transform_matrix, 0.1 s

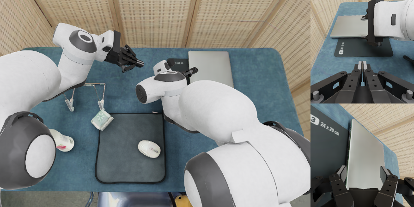R 709 -165 68, 58 -63 -51, 3 -61 79, 61. L 705 66 137, 5 -81 -58, -100 -5 -1, 1. Camera 249 -10 845, 36 0 -93, 4 -100 2
right matrix: 0.812 0.030 0.583 0.709 0.475 -0.615 -0.630 -0.165 0.340 0.788 -0.513 0.068; gripper: 0.061
left matrix: 0.020 -0.999 0.048 0.705 -0.580 -0.050 -0.813 0.066 0.814 -0.012 -0.581 0.137; gripper: 0.001

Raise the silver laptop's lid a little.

right matrix: 0.805 0.020 0.593 0.712 0.465 -0.641 -0.610 -0.169 0.368 0.767 -0.526 0.048
left matrix: 0.034 -0.998 0.050 0.718 -0.575 -0.060 -0.816 0.066 0.818 -0.001 -0.576 0.135; gripper: 0.000
